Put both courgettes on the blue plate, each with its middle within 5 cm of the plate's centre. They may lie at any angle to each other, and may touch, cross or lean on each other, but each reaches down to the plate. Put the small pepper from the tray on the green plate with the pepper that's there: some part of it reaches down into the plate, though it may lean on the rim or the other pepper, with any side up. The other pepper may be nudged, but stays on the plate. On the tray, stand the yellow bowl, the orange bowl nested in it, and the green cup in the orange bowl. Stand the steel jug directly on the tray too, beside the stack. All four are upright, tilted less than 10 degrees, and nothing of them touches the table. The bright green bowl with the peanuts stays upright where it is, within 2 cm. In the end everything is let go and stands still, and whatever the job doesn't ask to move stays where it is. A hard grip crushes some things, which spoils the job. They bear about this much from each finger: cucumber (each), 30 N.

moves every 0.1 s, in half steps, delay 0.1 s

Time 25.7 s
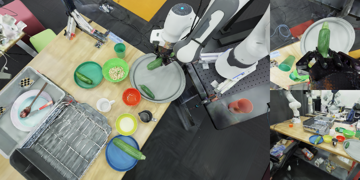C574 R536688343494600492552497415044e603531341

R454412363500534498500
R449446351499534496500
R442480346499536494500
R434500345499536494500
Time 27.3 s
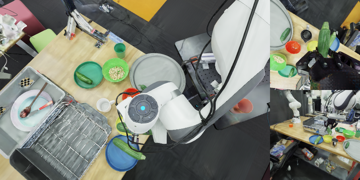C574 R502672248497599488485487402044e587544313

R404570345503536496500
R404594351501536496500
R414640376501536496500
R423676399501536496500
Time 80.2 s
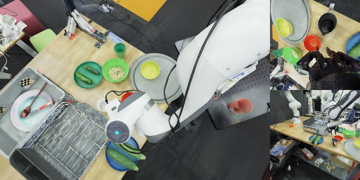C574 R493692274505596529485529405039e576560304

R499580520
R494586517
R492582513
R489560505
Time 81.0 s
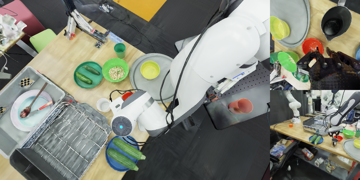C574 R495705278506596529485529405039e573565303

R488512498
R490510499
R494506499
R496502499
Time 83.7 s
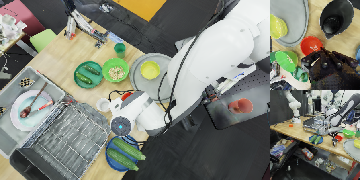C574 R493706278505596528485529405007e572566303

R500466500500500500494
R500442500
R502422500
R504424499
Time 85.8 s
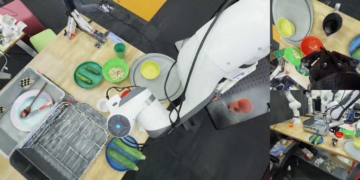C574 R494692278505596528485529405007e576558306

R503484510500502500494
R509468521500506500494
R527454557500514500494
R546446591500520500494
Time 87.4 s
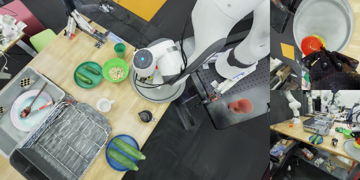C574 R521698329514596523455527415007e585543323

R484516498
R482506498
R480504499
R482504498
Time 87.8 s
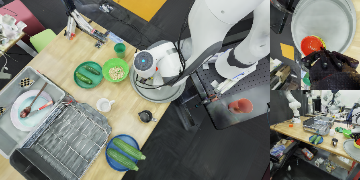C574 R521701329514596523454526415007e583544323

R484504500
R490506499
R496506501
R500504502
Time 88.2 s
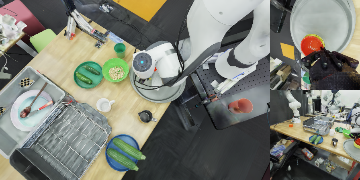C574 R519701329513596524454527416006e582545322

hold
R502498504
R502496502
R502496502
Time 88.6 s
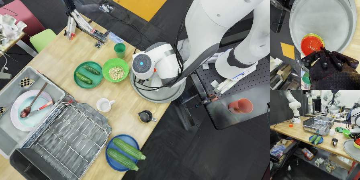C574 R518702329513596524454527416006e581546322

R502496502
R502496500
R502496500
R502496500
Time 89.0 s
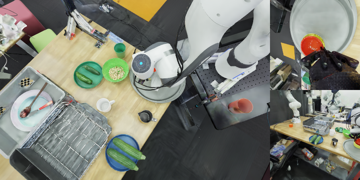C574 R518702329513596524454528416006e581546322

R502496500
hold
hold
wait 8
R502502500500500498518
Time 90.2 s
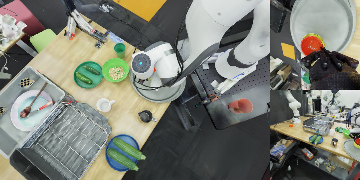C574 R518701329513596524454528416006e582545322

R502502500500500498518
R502500500500500500517
R500500500500500500508
hold
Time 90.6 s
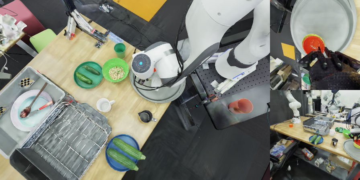C574 R519702329514596524454528416025e582545323

hold
R498482498
R498464496
R490432499498484500514
R484406502496468501514
R467398524494446499511
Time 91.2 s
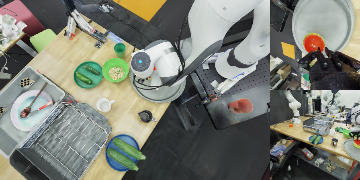C574 R517697329513596525457528414032e584543324

R455400544492430499500
R440424570490420499500
R432450585490414499500
R425476592490412499500
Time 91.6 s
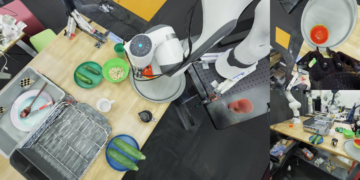C574 R509681338504597523494524403039e591537331

R417496589488410500500
R408506588488410502500
R400514583488412502500
R397522580488420502500
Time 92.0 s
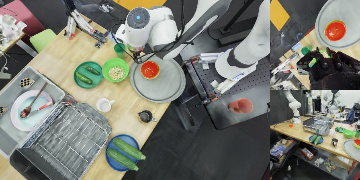C574 R499678353496598519539519410039e591537339

R396530574488426502500
R414544551490450501500
R429554529492472503500
R448552505492488503500
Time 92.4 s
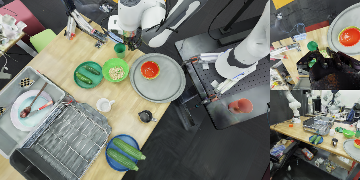C574 R491678364493599514563516424039e587540345

R460542489493496505500
R468530486495498505500
R472522489495500505500
R475518493495500505500
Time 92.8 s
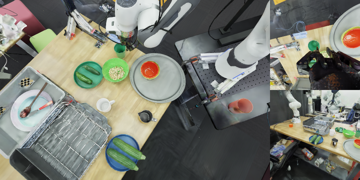C574 R488682365492599513566515426039e583543347

R475518493495502505500
R479518495
R486516498
R492510499
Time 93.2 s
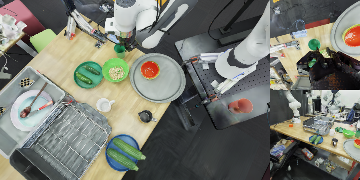C574 R486684364491599511565514426039e582544348

R496504499
hold
R502494500
R504494499
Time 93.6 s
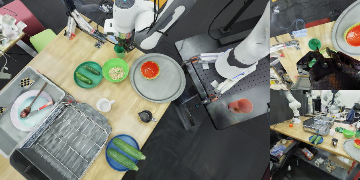C574 R485685364490599510565514425039e580546348

R504496499
R506496499
R506496499
R506496499
R506496499
R506496499
R506496499
R506496499
R506496499
R506498499
R504498499
hold
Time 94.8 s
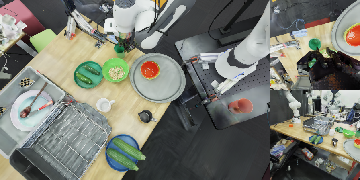C574 R485684364490599510565514425039e581545348

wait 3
R498520502
R499538504
R495564507
R487586510
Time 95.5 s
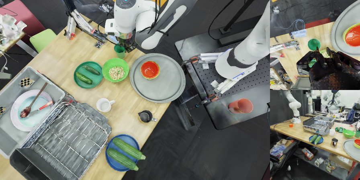C574 R486686364491599510565513425039e580546348

R481590512
R478586515
R473560513
R471538514
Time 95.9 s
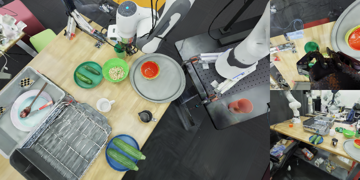C574 R487696364492599509565512425039e576550349

R473522511
R475514509
R477512509
R479514509
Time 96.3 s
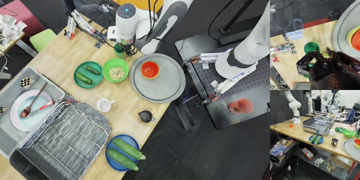C574 R486697364492599509565513425039e574552349

R483514508
R489514505
R492510503
R496504501
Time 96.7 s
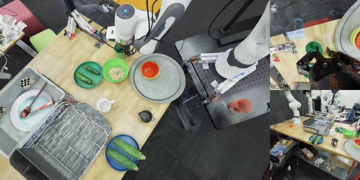C574 R484699365491599510566514426039e573554349

hold
R502496500
R502494500
R504496499
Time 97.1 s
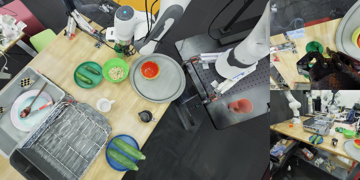C574 R484700365490599510565514426039e572554349

R504496499
R504496499
R504496499
R504496499
R504496499
R504496499
R504496499
R504496499
R504496499
R506498499
R506498499
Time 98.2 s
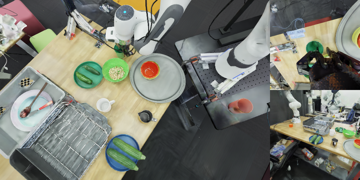C574 R483699365490599511565514425039e572554349

R506500499
hold
R502500500500500500462
R500500500500500500462
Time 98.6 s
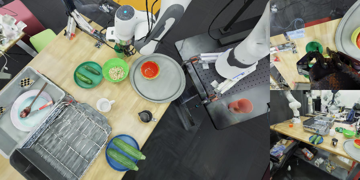C574 R484699365490599510565514425036e572554349

R500500500500500500465
R500500500500500500475
R500500500500500500485
R500500500500500500495
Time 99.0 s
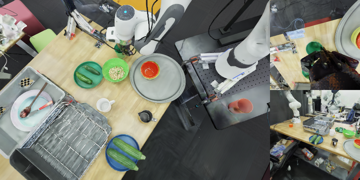C574 R484699365490599511565514425005e573554349

R500486500
R500470500
R500446500
R502424500
R504422498
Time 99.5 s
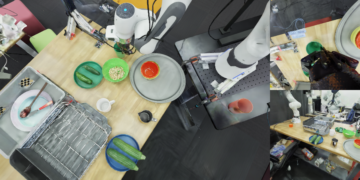C574 R483696366490599511565515425005e574552349

R505430495
R507454493
R509478493
R507494493
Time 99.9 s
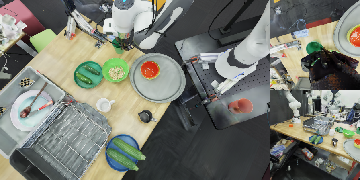C574 R483685366489599512565516425005e579547348

R505500495
R503502496
R501500496
R499498496
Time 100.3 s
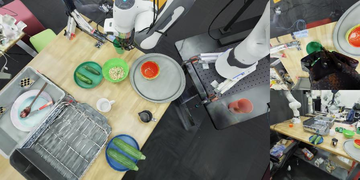C574 R484686366490599512565515425005e580546348

hold
hold
hold
hold
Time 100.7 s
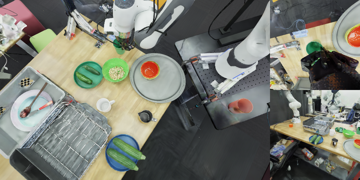C574 R484686365490599511565514425005e580546348

hold
hold
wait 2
R505486493502508500496
R514470486502516500496
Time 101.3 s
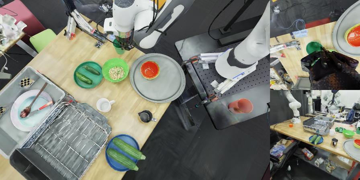C574 R484685365491599510565514425005e581545348

R543460460502534500496
R571454439502546500496
R608462412502560500496
R632472395502570500496
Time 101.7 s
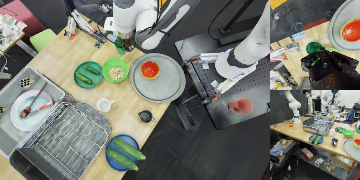C574 R489680358493599512551513415005e585541344

R647484389502574502496
R653492390504576501496
R650510398504574501496
R645526405504574503496
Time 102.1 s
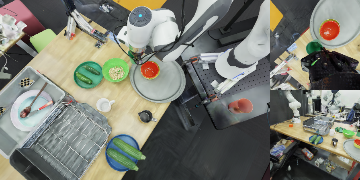C574 R509680339500599513516513402005e594535336

R609556436504552503496
R570582463505530505496
R533582490503514506496
R508580503503508506496
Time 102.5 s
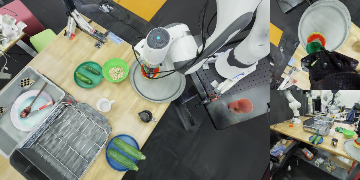C574 R524688330503599514496514401005e596534332

R495558507503504506496
R489538505503502506496
R486520502503502506496
R484510500503502508496
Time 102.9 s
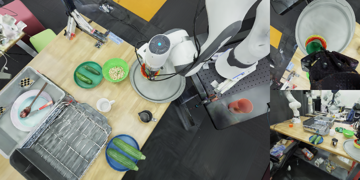C574 R525694331504599513495514401005e592537331

R484508500503502508496
R486508502503500506496
R490510501
R494508501
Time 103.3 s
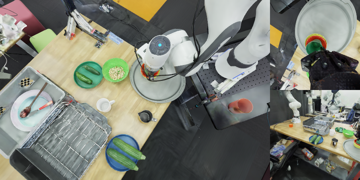C574 R524694331502599514494514401005e591537331

R496506501
hold
hold
hold
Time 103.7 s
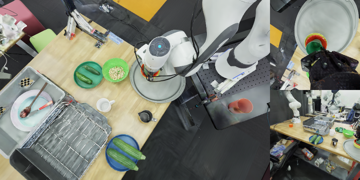C574 R523696331501599515494515401005e590538330

hold
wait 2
R502498500500500500528
R502498500500500500528
R502498500500500500526
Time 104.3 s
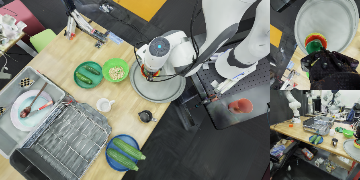C574 R523696331501599515494515401012e590538330

R502498500500500500516
R502498500500500500507
hold
hold
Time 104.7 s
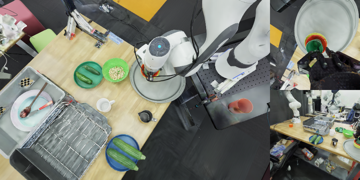C574 R523695331501599515494515401033e590538330

R502478500
R502460498
R500432470498498500506
R503410445496494499506
R505414397494488497500
R506426360489486495500
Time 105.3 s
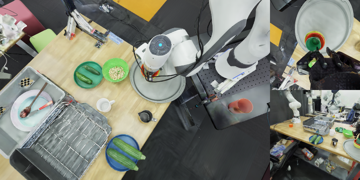C574 R521687325499599514496514401039e595535330

R505452336489482495500
R504474328489480493500
R500490329489480493500
R496500329489482491500
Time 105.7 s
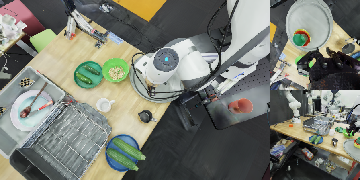C574 R521680303497600509505509401039e600533327

R490508330487482492500
R488514328489482491500
R488520338489484491500
R489524350491486491500
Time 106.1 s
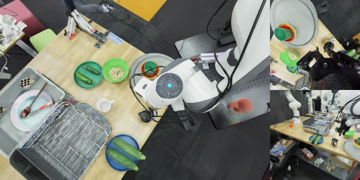C574 R520678278496600504515504401039e598535321

R490534390493492491500
R493544426497498490500
R497540460499502490500
R499530480499502492500
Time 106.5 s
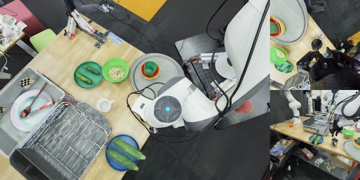C574 R518682262497600501521501402039e593539315

R500518488499502492500
R503510490499502494500
R503506492499502494500
R505506491499502494500
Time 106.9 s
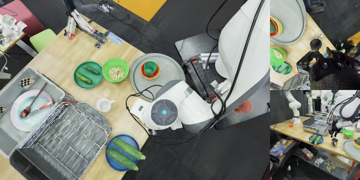C574 R518683261497600501521501402039e591541314

R505506491497502494500
R505506493
R503504496
hold
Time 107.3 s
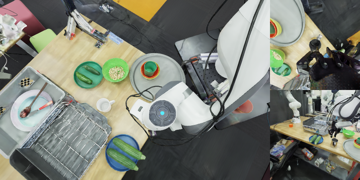C574 R518684260500600500519500402039e590541314

hold
hold
hold
hold
